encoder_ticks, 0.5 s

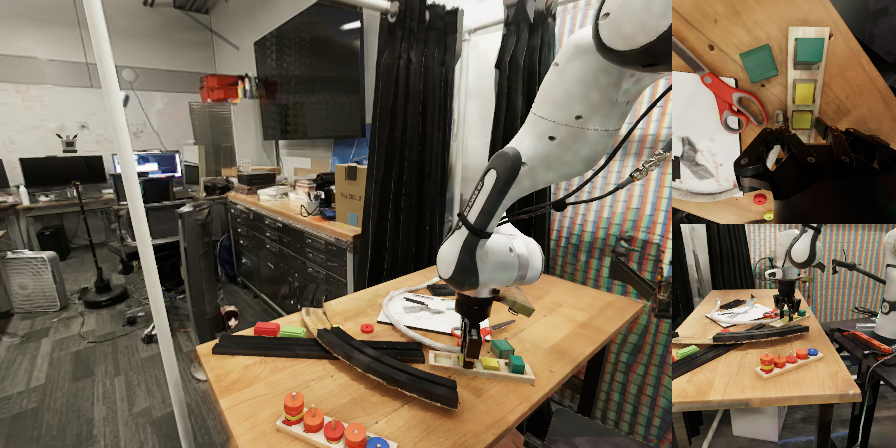R joints -12 10 -14 -150 12 160 -67, 385 -202 25, 1 1 -100, -50 86 1, 45. Camera 134 462 512, 68 -68 -25, -71 -70 -2
1909,2161,1888,342,2181,3866,1283,45

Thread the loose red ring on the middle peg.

1916,2047,1878,373,2077,3728,1377,45
